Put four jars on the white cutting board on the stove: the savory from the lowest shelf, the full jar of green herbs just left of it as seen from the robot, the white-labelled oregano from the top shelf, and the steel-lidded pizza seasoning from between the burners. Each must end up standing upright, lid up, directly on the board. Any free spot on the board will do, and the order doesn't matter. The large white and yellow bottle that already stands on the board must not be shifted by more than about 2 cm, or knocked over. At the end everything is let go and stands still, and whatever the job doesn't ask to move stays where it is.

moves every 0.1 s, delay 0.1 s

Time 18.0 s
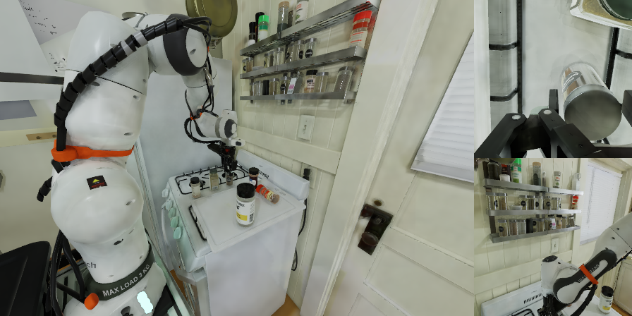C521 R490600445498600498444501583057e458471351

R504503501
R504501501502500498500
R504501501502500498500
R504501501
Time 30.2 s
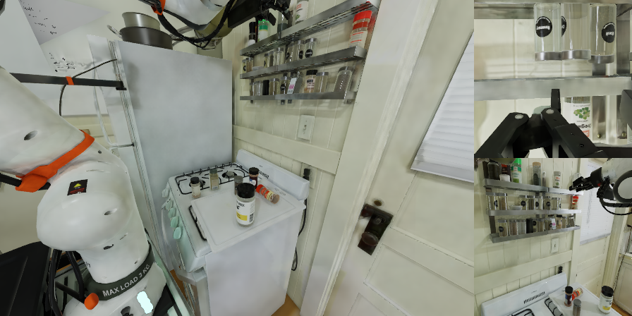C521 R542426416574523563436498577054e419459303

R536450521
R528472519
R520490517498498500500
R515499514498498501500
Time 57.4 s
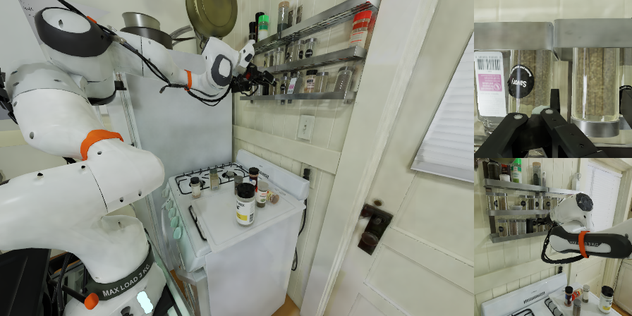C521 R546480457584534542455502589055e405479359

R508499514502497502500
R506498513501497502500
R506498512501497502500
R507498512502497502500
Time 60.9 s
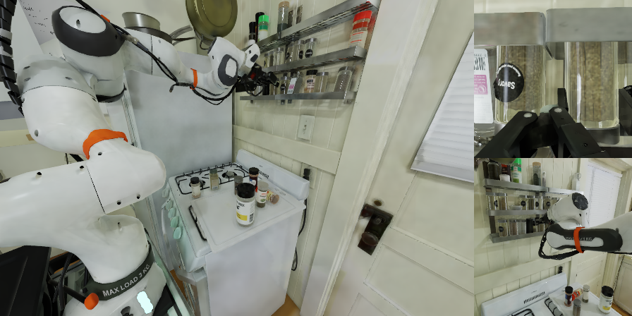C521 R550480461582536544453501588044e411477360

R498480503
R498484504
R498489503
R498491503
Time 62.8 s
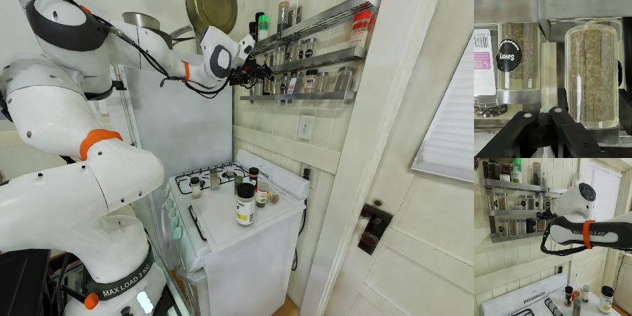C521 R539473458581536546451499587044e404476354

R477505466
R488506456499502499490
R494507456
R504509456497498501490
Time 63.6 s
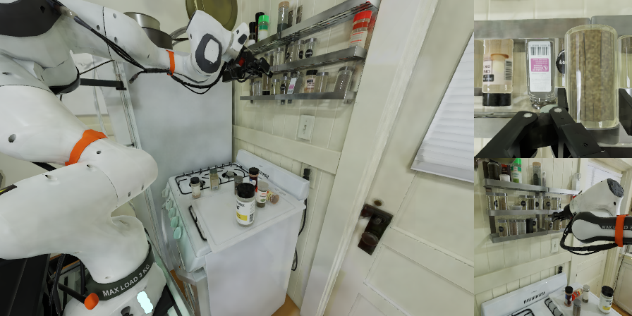C521 R538473435580539545451500587044e397471339

R522521472497488505490
R523524474497486505490
R524525476497485504490e541475456
R521524478497486503490
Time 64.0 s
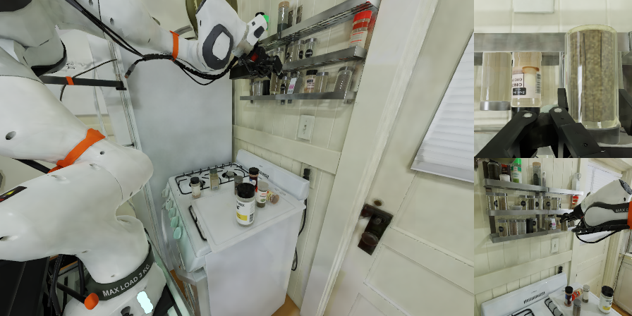C521 R546476424572546552442499582044e405464327

R521528478497486503490
R521531478497485502490
R517530481497486502490
R516533480497485501490
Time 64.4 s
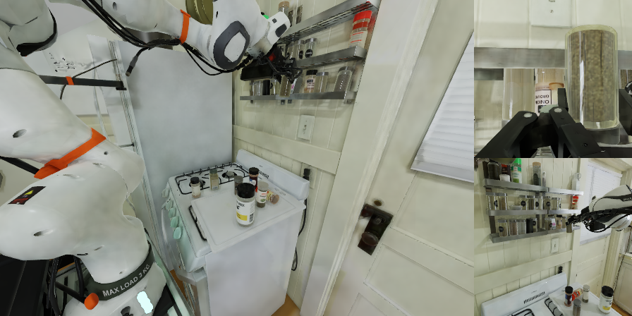C521 R553481416565549558434498575044e414460318

R514535480497484501490
R511534482497484500490
R510538482498484499490
R509541482499483499490
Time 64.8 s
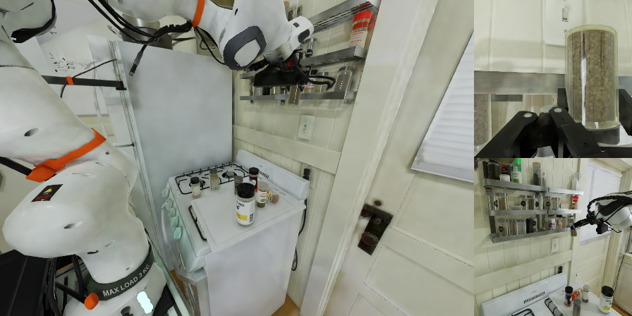C521 R560490406555551566424498565044e422458312

R507541485499484499490
R506544485500484498490
R505546487501484497490
R503545489501485497490
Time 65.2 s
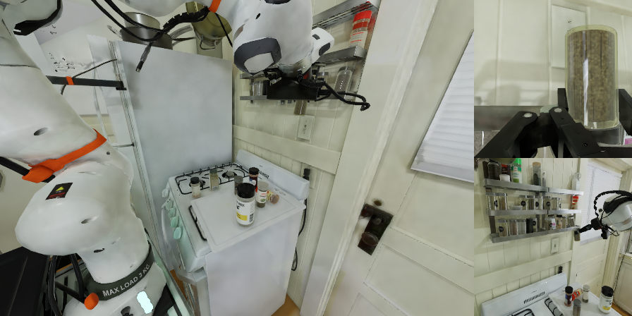C521 R564500400544550574415498552044e427458309

R502548490501485497490
R500550491502484497490e524500497
R499548493502485498490e524500499
R497551494503485498490
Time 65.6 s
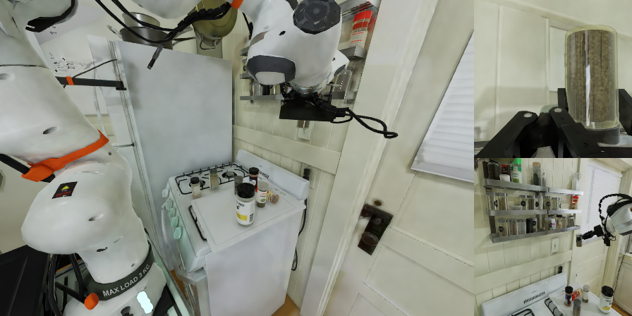C521 R566511395534547581408499539044e433457308

R496553495503484498490
R495551497503485498490
R495553497503486498490
R495554498503486498490
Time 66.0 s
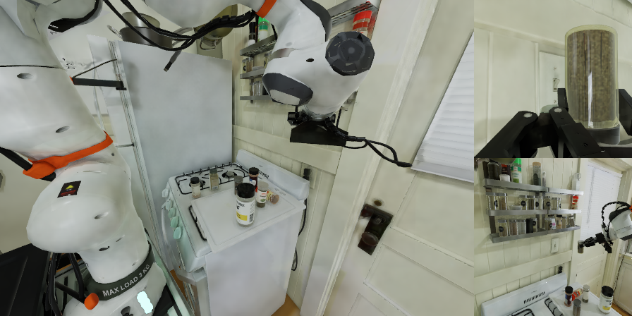C521 R566522392523544587404499527044e440458309

R495550500503487498490
R496552500503487498490
R496553500504486499490
R498549500503487499490
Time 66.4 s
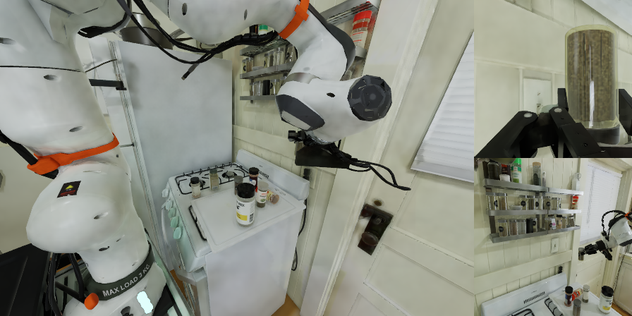C521 R563537390510541591401499511044e450459313

R499551500503488499490
R499553501503488499490
R498550502503489499490
R498552502502489499490
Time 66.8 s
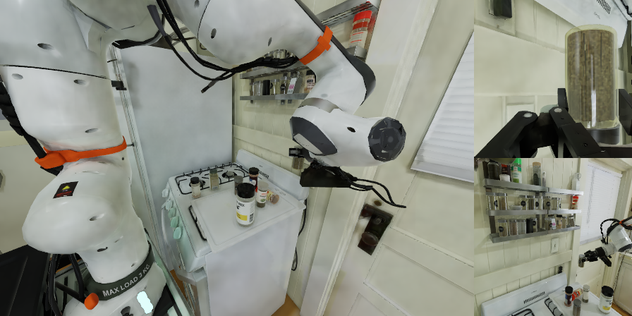C521 R562550388499539592400499499044e460462318

R498553502502489499490
R498549503502490500490
R498551503501491500490
R497553503501491500490
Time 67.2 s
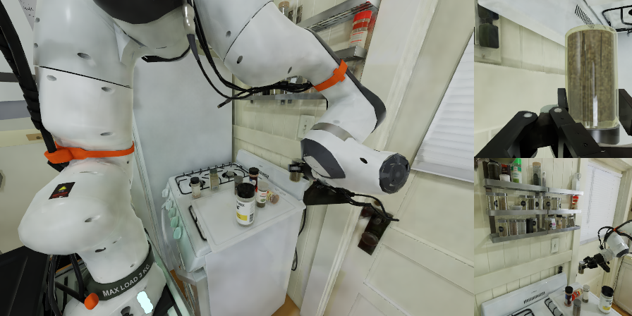C521 R561563388490538592401499489044e471467323

R497550503501492500490
R496549503501494500490
R497546504501495500490
R496541505502497499490
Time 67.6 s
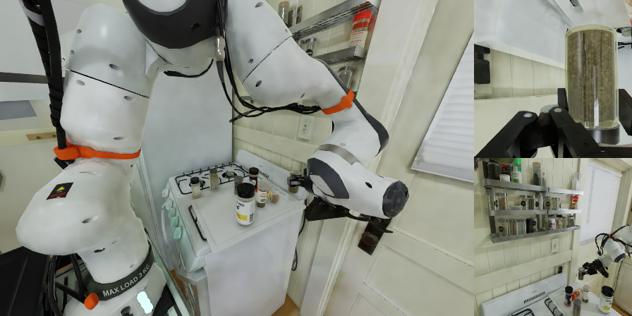C521 R561577387484538591401499483044e479473327

R497535506502498499490
R497526506
R497521505
R497518505
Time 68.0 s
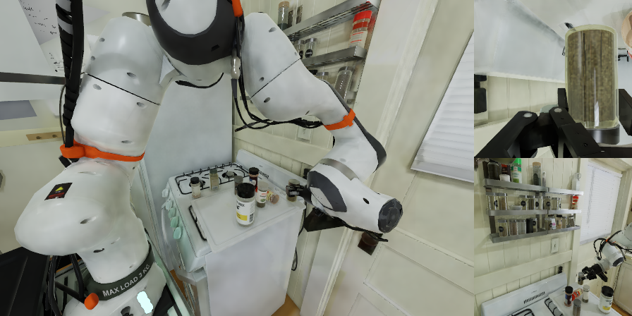C521 R561585387483539591402499482044e484477329

R496516505
R496516505
R496516505
R496514505
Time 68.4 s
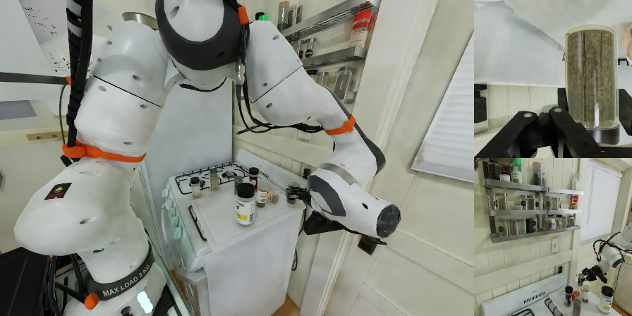C521 R561588387483539591402500482044e486479330

R496514505
R495514505
R495512505
R495510505
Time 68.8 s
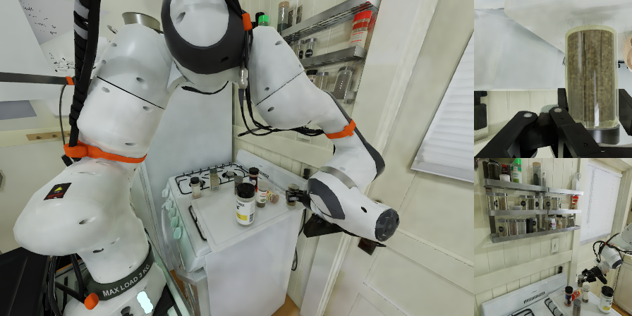C521 R561590387483539591402500481044e487480330

R495508505
R496507505
R496506504
R496504503
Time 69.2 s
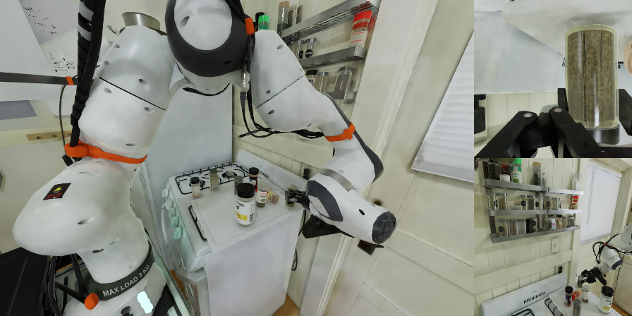C521 R561591388483537591402500481044e488481330

R497502501
hold
hold
hold
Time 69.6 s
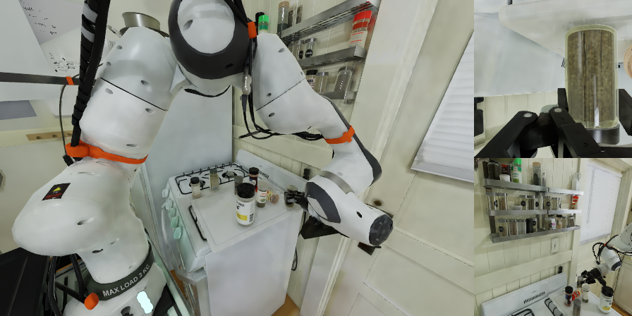C521 R560592389483537591402500481044e488481330

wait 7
R498500499500499500517
R499500499500499500517
R499500499499500500517
R500500500499500500512
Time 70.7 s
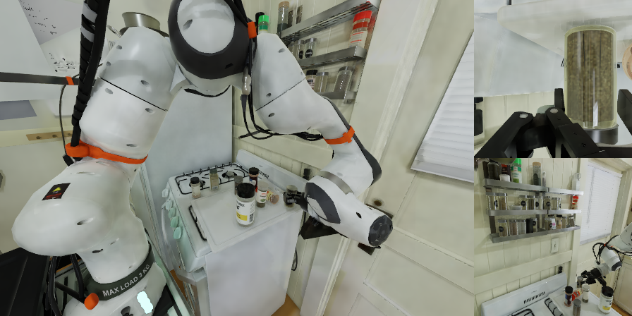C521 R560592389483537591402500481058e488481330

hold
R501498500
hold
hold
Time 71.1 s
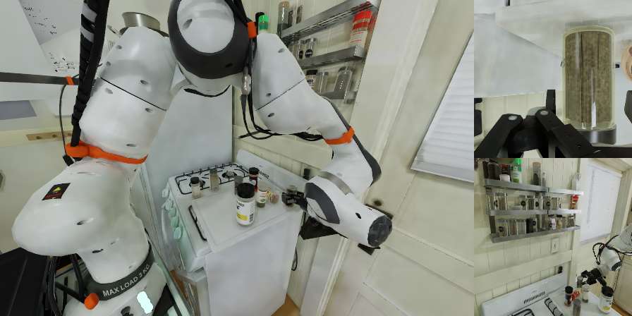C521 R560592389483536592402500481061e488481330

hold
hold
R500502499
R500502499
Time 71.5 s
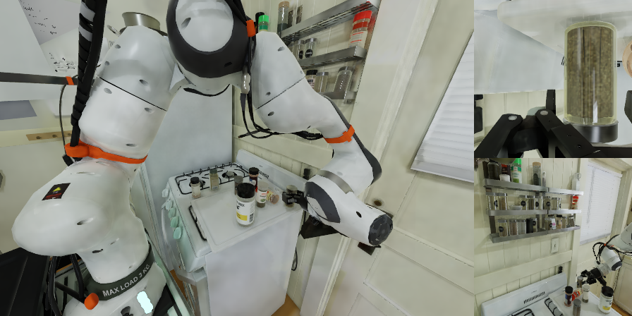C521 R560591389483536592402500481061e488481330

R500502499
R500502500
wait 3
R501494496
R502488491
R504476483
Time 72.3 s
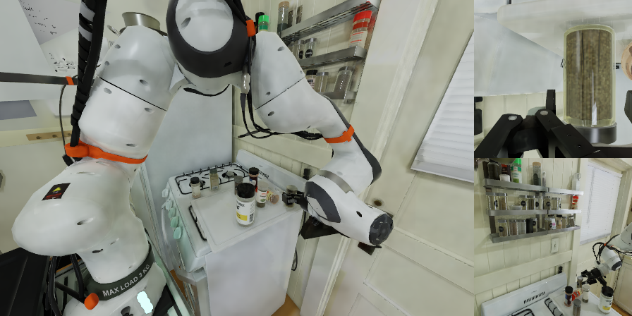C521 R560591388482538591402500481061e487480330

R505466476
R506449469
R506435466
R505424470503504501500
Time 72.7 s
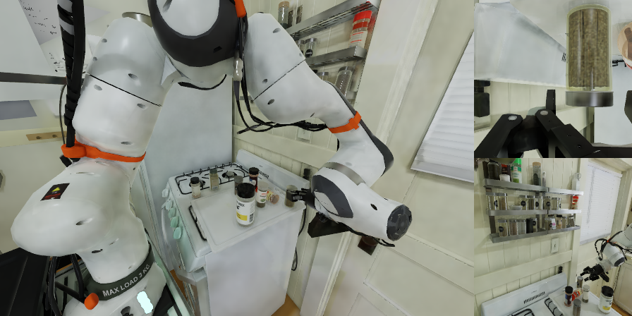C521 R563581381483540590402500481061e482475326

R503418475503509501500
R500416484501515501500
R496417490499519501500
R493422497496523501500
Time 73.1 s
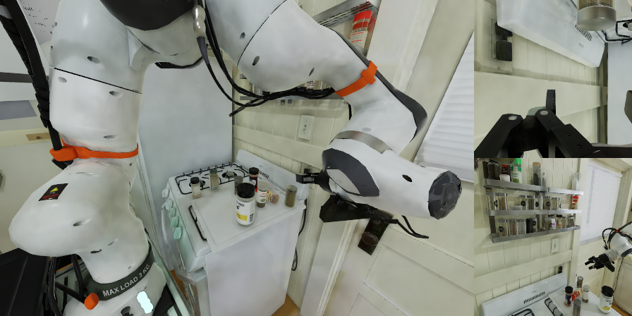C521 R567557374495540592400501494061e468466318

R490425502495525501500
R486431506493525502500
R485437508492524503500
R485443510491524504494
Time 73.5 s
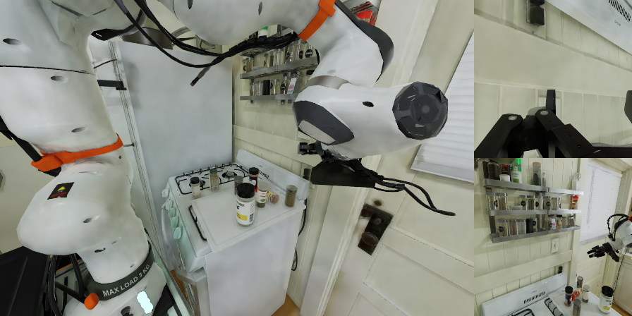C521 R567536375518548586402501520061e446459310

R486447512491524504494
R487451514491524505494
R488454516491524506500
R489456519492524506500
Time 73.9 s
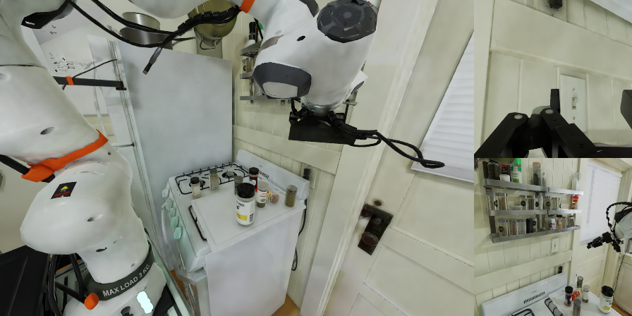C521 R564518380537557573410501544054e428458305

R490458520493525506500
R491460522496526505500
R491460524499527504500
R491461528502527501500
